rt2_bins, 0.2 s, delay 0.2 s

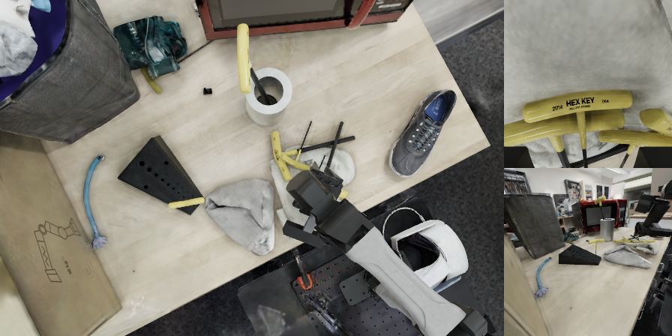R 344 19 60, 31 -15 -94, 75 64 14, 28. Camera 388 178 896, 4 -2 -100, -46 -89 0

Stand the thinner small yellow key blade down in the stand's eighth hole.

0 128 128 128 128 128 128 255
